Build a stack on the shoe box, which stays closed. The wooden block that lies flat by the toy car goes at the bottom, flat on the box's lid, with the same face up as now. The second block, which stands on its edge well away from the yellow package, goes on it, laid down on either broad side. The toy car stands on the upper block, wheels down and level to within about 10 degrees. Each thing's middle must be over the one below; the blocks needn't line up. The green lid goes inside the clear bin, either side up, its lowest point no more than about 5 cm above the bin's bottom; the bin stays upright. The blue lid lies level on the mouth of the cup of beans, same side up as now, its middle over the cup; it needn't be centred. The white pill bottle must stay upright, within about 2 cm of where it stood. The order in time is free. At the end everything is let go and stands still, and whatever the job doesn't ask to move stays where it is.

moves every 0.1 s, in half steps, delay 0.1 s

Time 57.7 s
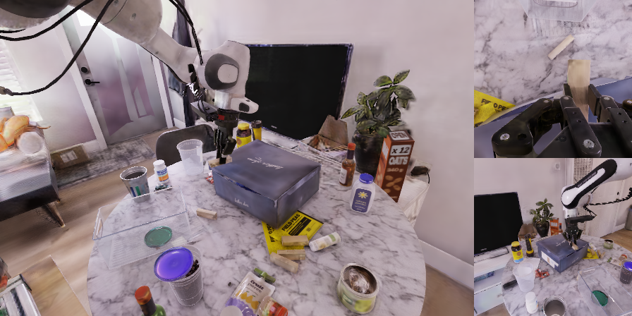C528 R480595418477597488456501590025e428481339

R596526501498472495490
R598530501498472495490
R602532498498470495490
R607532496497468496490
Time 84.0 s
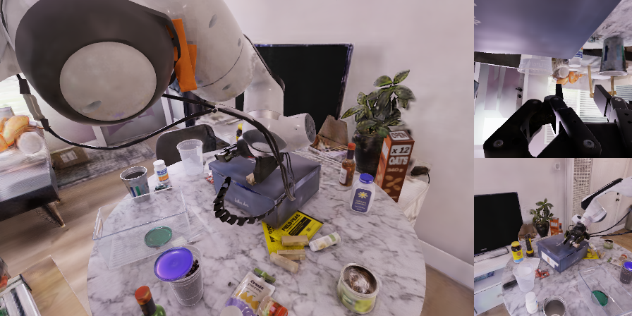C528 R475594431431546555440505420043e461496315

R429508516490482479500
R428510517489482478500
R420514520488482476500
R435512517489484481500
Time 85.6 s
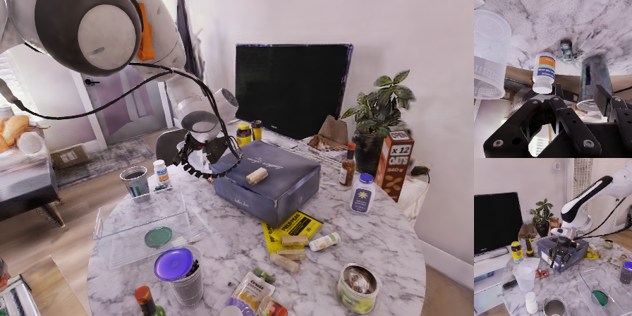C528 R432607445437573526467506406043e443490335

R452552529491486482500
R451556534491484482500
R445564537489484481500
R458554539492486485500
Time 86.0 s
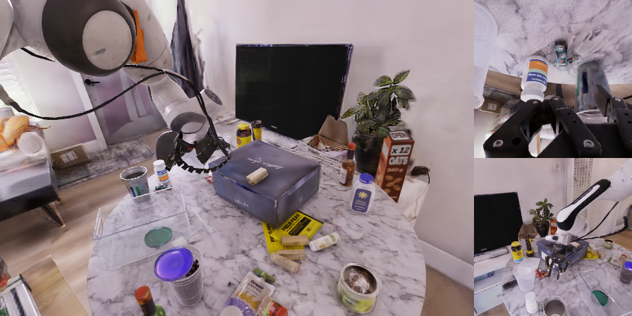C528 R424613446441578520473504404043e439492340

R456558543493486483500
R459560542493486483500
R460562543493486483500
R472550537494488486500
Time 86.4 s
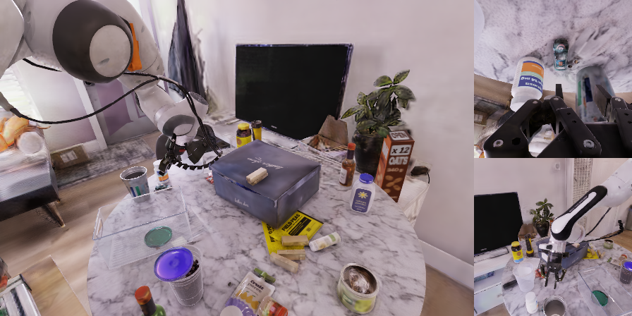C528 R415620450446584512480501402043e434496347

R480552535496490489500
R492550529497494492500
R497550528499496493500
R501544525498496495500
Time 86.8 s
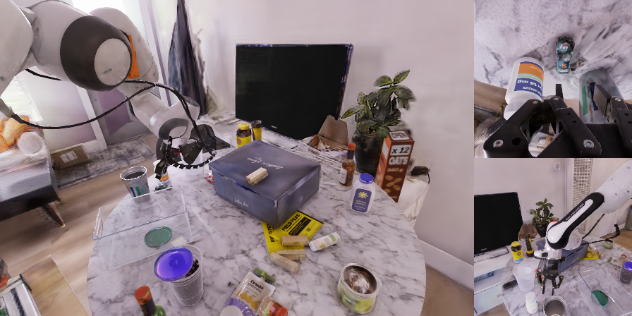C528 R411626452449585509483500401043e431500351

R502540523498496495500
R503536521
R503534521
R503530520
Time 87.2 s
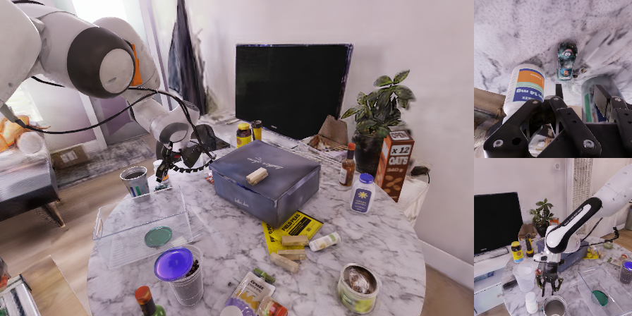C528 R410629452449586508483500401043e431503352

R503530520
R504532518
R504530518
R504530518
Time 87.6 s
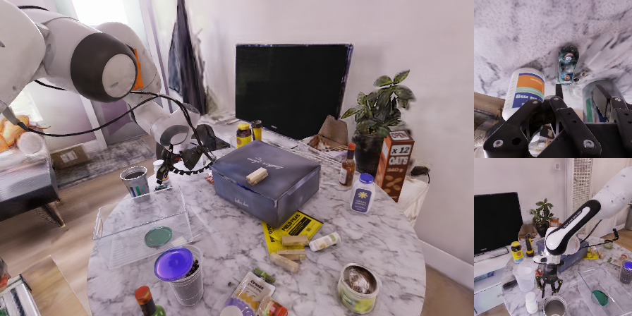C528 R410632452449586508483499401043e431504353

R504524518
R504520518
R504516518
R504516518
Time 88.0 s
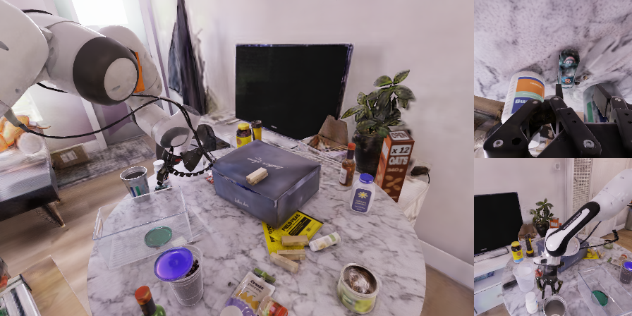C528 R410633453449586508483499401043e431505353

R503516515
R502514514
R502510510
R502504505
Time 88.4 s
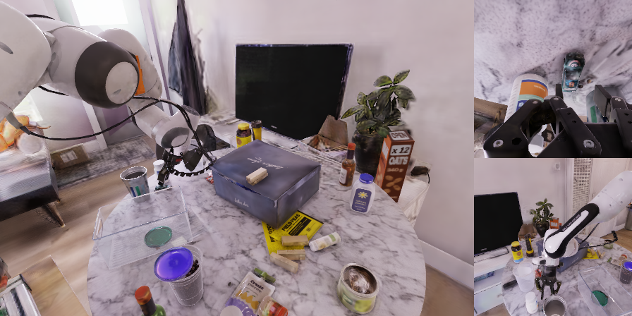C528 R411634454451587508484500401043e430507354

hold
R501496498
R500496496
R498496495
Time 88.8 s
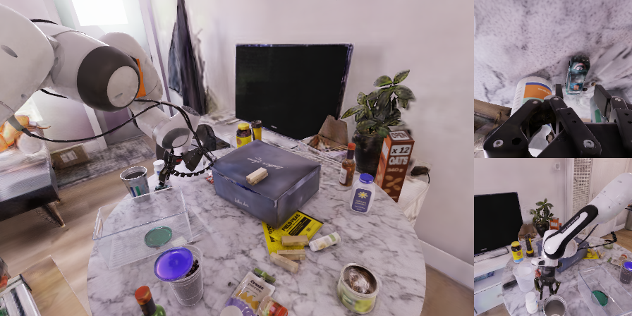C528 R411635455451587508484500401043e430508355

R498496495
R498496495
R500496496
R500496496
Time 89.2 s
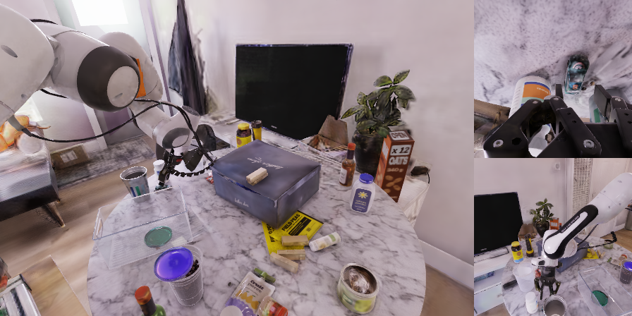C528 R411635455451587508485500401043e430508355

R500496496
R501496498
R501496498
R501496498
R501496498
R501496498
R501496498
R499498497
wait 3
R497506496
R497512496
R497514496
R499520497
R499524497
